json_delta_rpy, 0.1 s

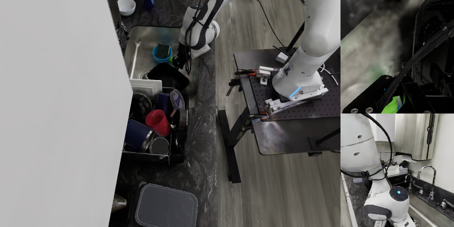R 496 -219 -69, 22 21 -95, 73 62 30, 35. Camera 598 572 926, -3 -46 -89, -100 7 0

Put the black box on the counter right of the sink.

{"arm": {"position": {"x": 1.2, "y": 0.9, "z": -3.8}}}
